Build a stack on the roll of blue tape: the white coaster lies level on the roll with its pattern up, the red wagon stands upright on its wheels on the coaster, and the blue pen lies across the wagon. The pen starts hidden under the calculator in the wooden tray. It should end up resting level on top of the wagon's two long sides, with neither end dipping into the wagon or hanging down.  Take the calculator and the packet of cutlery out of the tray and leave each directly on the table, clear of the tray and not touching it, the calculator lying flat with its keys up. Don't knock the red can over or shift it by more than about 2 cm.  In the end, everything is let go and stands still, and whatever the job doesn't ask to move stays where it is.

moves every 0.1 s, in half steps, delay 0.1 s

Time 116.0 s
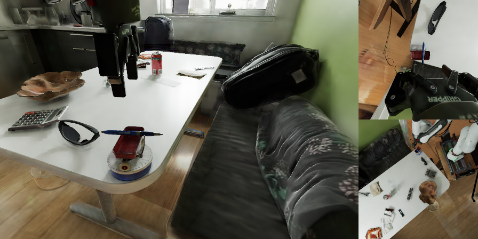C530 R477528336501600503502497600089e386398297

R494516491493500500500
R496514492493500500500
R501510496
R503506499
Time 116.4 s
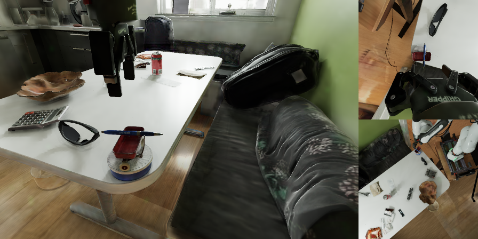C530 R476530335500600501502499600089e385397297

R504504501
R506502502
R507500500
R506500502
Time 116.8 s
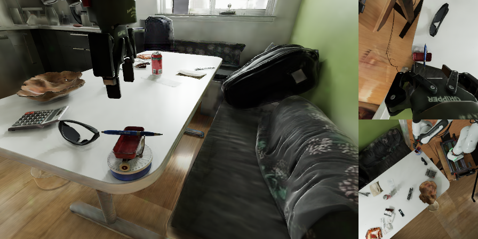C530 R476530335500600500503500600089e385398298

R508498503
R508498503
R508500503
R505500503
R503502502
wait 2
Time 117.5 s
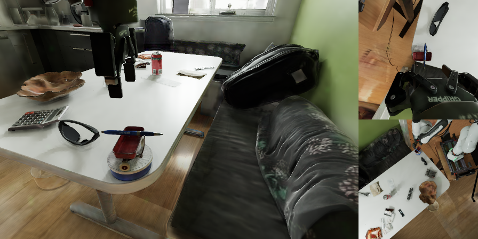C530 R477530335500600500503500600089e386398298

hold
hold
hold
hold
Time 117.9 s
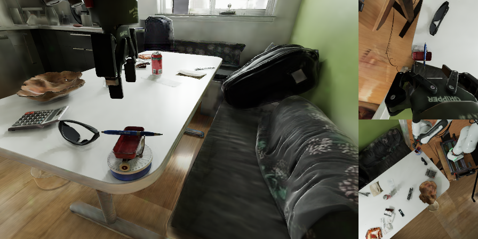C530 R477531335501600500503500600089e386398298

hold
hold
hold
hold
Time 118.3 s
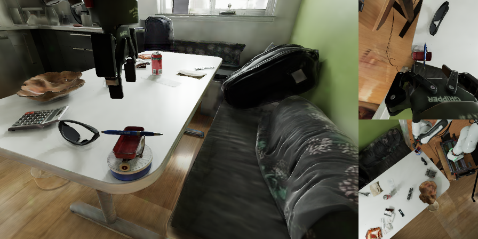C530 R477531335501600500503500600089e386398298

hold
hold
hold
hold
